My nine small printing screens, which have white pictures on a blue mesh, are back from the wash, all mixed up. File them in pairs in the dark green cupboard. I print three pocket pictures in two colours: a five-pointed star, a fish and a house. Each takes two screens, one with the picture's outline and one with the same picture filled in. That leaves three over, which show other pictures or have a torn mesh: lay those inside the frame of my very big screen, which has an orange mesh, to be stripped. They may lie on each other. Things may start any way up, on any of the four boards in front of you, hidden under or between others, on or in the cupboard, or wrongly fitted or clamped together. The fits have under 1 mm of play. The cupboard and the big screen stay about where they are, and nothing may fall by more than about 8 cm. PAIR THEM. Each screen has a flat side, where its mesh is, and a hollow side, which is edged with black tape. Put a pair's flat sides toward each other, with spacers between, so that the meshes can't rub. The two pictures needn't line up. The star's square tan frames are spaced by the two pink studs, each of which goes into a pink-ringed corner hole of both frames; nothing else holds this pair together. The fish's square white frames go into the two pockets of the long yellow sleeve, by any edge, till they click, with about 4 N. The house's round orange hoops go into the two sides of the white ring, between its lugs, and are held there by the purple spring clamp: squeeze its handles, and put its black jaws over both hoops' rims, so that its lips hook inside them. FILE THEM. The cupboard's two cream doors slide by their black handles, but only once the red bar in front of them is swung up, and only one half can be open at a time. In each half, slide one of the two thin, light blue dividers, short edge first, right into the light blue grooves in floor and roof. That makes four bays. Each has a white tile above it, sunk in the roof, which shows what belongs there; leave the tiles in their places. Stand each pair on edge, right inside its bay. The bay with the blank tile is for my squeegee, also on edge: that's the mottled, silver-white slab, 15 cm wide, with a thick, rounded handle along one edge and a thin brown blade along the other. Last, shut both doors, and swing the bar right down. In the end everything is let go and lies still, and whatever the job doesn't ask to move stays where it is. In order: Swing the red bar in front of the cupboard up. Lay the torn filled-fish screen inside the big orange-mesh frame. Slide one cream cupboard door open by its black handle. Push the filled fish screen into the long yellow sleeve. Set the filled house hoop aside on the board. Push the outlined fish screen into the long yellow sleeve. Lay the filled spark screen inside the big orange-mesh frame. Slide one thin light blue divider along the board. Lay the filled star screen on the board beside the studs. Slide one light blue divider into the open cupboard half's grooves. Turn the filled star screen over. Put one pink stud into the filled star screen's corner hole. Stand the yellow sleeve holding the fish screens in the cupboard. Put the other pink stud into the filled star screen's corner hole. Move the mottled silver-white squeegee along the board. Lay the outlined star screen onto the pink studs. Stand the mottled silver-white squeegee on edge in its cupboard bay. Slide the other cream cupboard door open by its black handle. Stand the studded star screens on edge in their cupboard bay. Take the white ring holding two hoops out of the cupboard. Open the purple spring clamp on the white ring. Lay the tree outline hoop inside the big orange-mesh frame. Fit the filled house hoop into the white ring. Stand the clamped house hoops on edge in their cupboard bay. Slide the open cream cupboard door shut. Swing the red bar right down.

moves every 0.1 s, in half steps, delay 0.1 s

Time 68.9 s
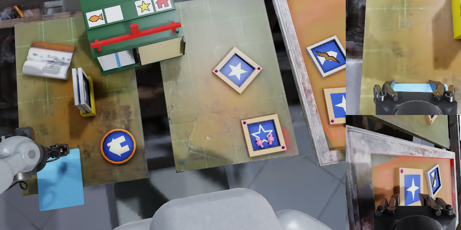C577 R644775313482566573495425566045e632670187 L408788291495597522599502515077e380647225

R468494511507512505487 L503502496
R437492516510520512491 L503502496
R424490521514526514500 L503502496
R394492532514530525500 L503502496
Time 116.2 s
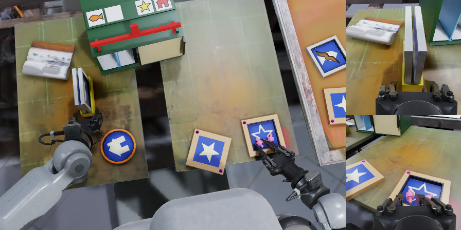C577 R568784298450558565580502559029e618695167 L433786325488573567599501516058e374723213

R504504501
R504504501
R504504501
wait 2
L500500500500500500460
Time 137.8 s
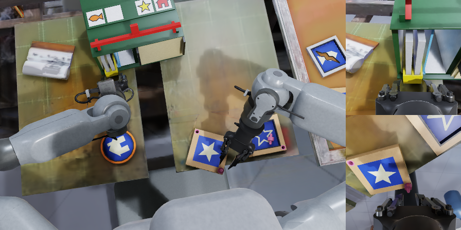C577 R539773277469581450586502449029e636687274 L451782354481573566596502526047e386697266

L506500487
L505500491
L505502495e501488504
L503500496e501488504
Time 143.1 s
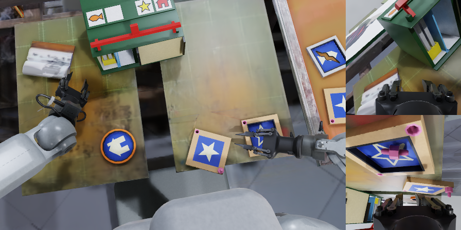C577 R549775300413542526477511403029e644694210 L424773349499558581577552464047e371681235

R541498510494558513500 L408494508499532534500
R542498506494556511500 L410496506498534536500e497474465
R542498502496556512500 L416492509500536536500
R543502497496558510500 L418496505500536538500
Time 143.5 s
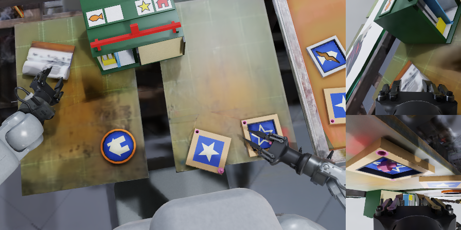C577 R558774304427536558440506420029e636693190 L406771351506559581548569446047e370676225

R544504493495558507500e439480414 L424498504498536540500
R542506490493558505500e437480421 L439500501498532538500
R541508486493558503500 L449498500499530534500
R539508484495558503500 L466502497498526528500
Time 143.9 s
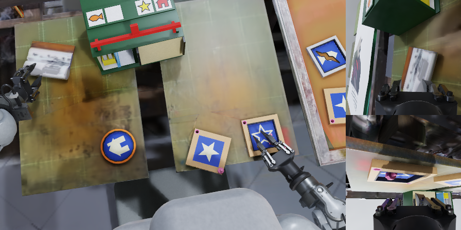C577 R567775304455535582412501452029e624691173 L392770352510561579511578438047e370672223

R539510484495558503500 L470500497499520522500
R535510485498554502500 L482502497498512514500
R530508487498548502500e440528458 L488504498499506508500
R524508490498540502500e465524478 L498504498499504504500
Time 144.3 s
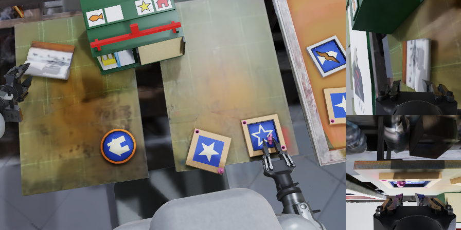C577 R576777301491537592401501489029e609694160 L387769352511563577492578438047e370670223

R513508492498530502500 L499504496
R507506495500518502500
R505502497500512500500e511508508 L502504498
R504502499500506500500e522500514 L503506496
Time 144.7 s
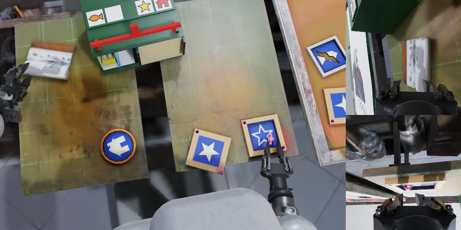C577 R580778299509538592400501509029e604698157 L387769352511563577491578438047e370670223

R492500501 L502504498
L502504498
hold
hold
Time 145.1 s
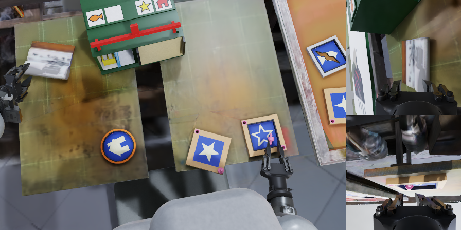C577 R580778299510538592401501510029e606699158 L387770352511563577491578438047e371670223

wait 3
R501514506 L516520502
R502524510500498500500 L527534506
R500522512e527520520 L530532505
R500516510e529514523 L521524509
R496514510 L517522511500498500500
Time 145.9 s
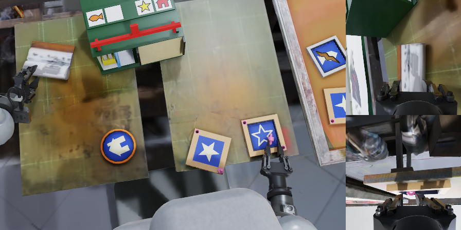C577 R580782301509538592400501509029e609702160 L391776353511563577491578438047e371670228

R499512508 L511520510
R499510506 L507512509
R500508502e518502515 L500508510
R500506498e522496516 L498506512
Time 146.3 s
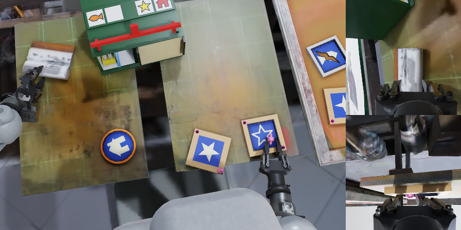C577 R580783302509537592400501509029e611704162 L394780354511564576491577437047e372671233

R500506498 L498506512
R501506496 L498504510
R501506496 L498504510
R501506496 L498506512
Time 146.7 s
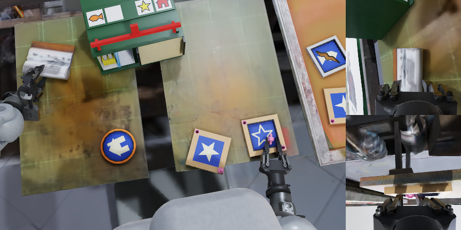C577 R580783302508537592400501509029e614704164 L394782356511564576491577437047e373671236

R501506496e520494515 L498502510
R500506498e520494515 L497498506
R500506498 L497496504
R500506498 L497496504
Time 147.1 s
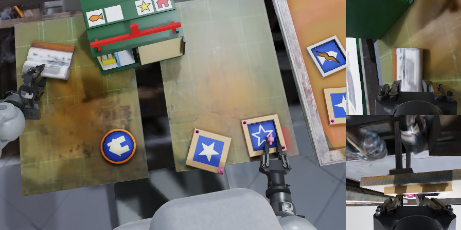C577 R580783302509537592400501509029e615704166 L394783356511564576491577437047e373671237

R500506498 L497496504
R500504498 L497496504
R501504496 L500496502
R501506496 L500498502
R500506498
R500504498 L499500504
R500504498 L501504506
R500506498 L501506506
R500506498 L501506506
R500504498 L501508506
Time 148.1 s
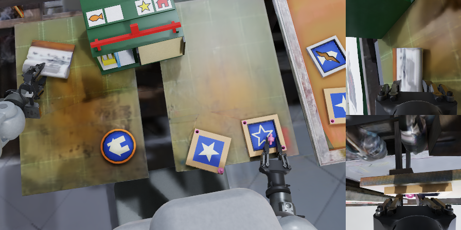C577 R580783302509537592400501509029e615704166 L394783358511563577491578437047e374672239

R500504498 L503508507
R500506498 L501508504
R500506498 L501508504
R500506498 L502506502
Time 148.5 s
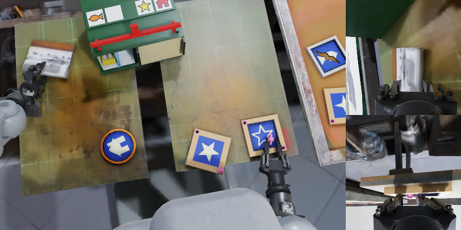C577 R580783302509537592400501509029e615704166 L394784359511563577491578438047e374672240

R500504498 L500504498
R500504498 L501506496
R500506498 L501506496
R500506498 L500504498
R500504498 L500500500
R500504498
R500506498 L500498500
R500506498
R500504498
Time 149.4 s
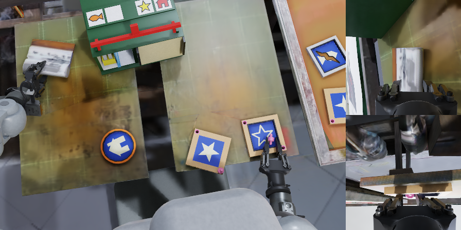C577 R580783302509537592400501509029e616704166 L394784360511563577491578438047e374672241

R500504498
R500506498 L500498500500500500460
R500506498 L500498500502500500460
R500504498 L502496502502500500464
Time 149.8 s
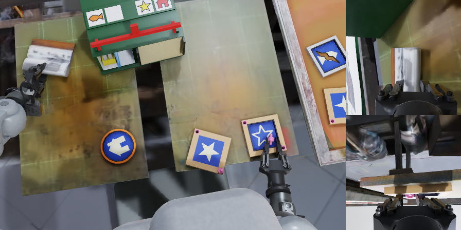C577 R580783302509537592400501509029e616704166 L394784359511563577491577437035e374672241

R500504498 L500496502502500500468
R500506498 L500498502500500500468
R500506498 L500498502500500500468
R500504498 L500496502
R500504498 L500496502
R500506498
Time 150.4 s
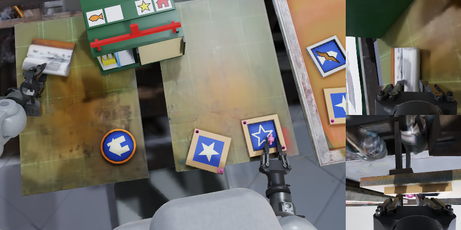C577 R580783302509537592400501509029e616704166 L394784359511563577491577437033e374672240

R500506498
R500504498
R500504498
R500506498
R500506498
R500504498 L500478498
R500504498 L501454494
R500506498 L501440494502500500469
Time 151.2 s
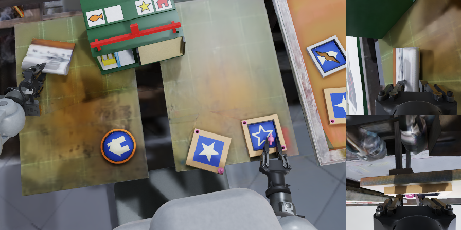C577 R580783302509537592400501509029e616704166 L394781359511563577491577437032e374671239

R500506498 L499440492502500500469
R500504498 L501466494500500500469
R500504498 L502490498
R500506498 L501506496
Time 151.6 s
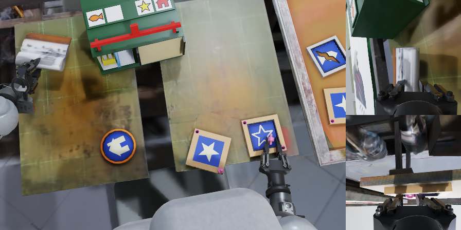C577 R580783302509537592400501509029e616704166 L394771359510563577491578438032e373668233

R500506498 L501504496
R500504498 L501504496
R500504498
R500506498
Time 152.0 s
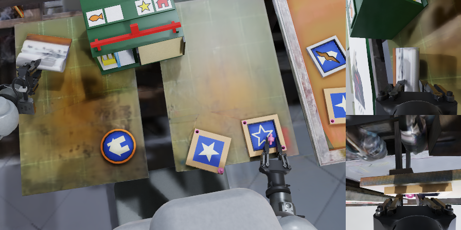C577 R580783302509537592400501509029e616704166 L394772358511563577491578438032e373668233

R500506498
R500504498498498500480
R500504498498498500480
R498504498498498500486
R498504498498500500492
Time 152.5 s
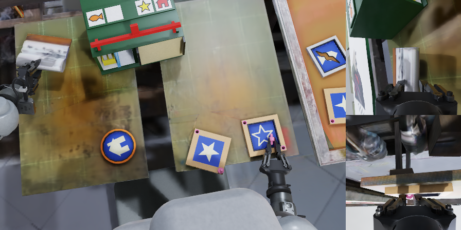C577 R580783302508538592400501509017e616703166 L394772358510563577491578438032e373668233

R498504498498500500492
R498504498500500500492
R498504498
R500504498
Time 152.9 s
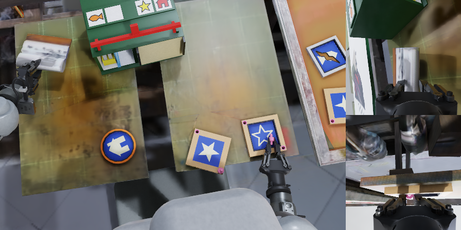C577 R580783302508538592400501508017e616703166 L394772358510563577491578438032e373668232

R500504498
R500504498
R500504498
R500504498
R500504498
R500504498
R500484498 L505502483508498499490
R500462498 L508504465516498499490
R497456508501496504490 L521516430525496498490
R493460517503494507490e527470520 L526514413533494499490
